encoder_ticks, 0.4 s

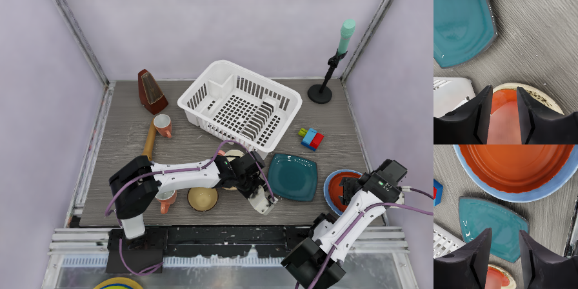R joints -49 42 42 -67 -5 52, 127 -383 138, 32 -25 -92, -93 11 -35, 33. L joints -67 103 70 -25 11 72, 173 -98 90, 3 -55 -84, -61 66 -45, 29. Camera -168 14 966, 50 2 -87, 0 -100 -2
1494,2524,2524,1288,1996,2639,33,1287,3222,2841,1763,2170,2872,29

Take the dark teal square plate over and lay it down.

1494,2524,2524,1288,1996,2639,34,1211,3162,2481,2425,2013,2996,26
